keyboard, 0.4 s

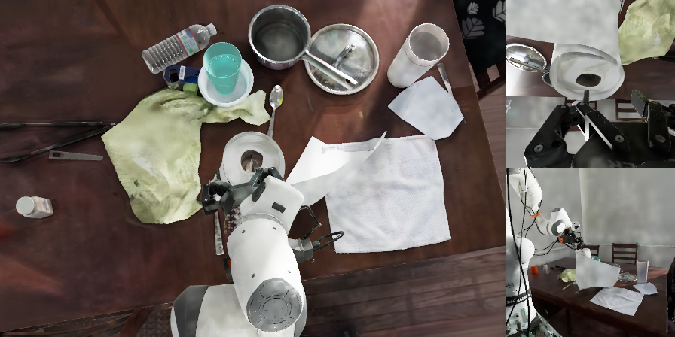R -28 864 144, -15 78 61, -97 0 -24, 61. Camera 1195, 0 99 17, 100 0 0

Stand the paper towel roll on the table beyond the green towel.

-
